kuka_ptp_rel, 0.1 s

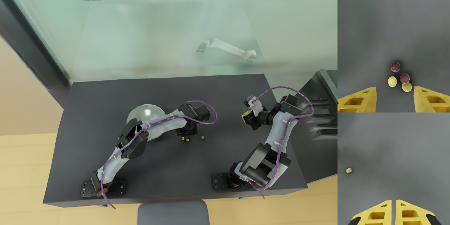R joints -39 73 63 -70 -43 -75, 248 -367 194, 53 45 -72, 65 -76 0, 0. L joints -63 133 117 -69 -11 -62, 245 -94 65, 21 1 -98, -1 -100 -1, 33. Camera -183 10 986, 51 -3 -86, -6 -100 0

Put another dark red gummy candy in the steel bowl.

L: PTP_REL {A1 0.10, A2 -0.20, A3 -0.04, A4 0.18, A5 0.10, A6 0.16}
L: GRIP(33.7)
